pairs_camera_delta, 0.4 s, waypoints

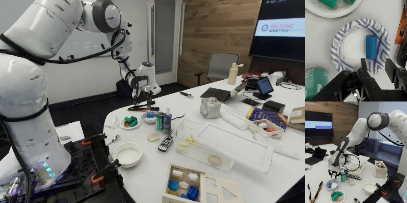R -23 35 1083, 1 73 68, 2 -68 73, 35. Camera 628, -1 -90 -43

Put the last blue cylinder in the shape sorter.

position x=+7 y=+23 z=+29 rotation rx=+0.4 ry=-2.2 rz=-1.2 grip=-1
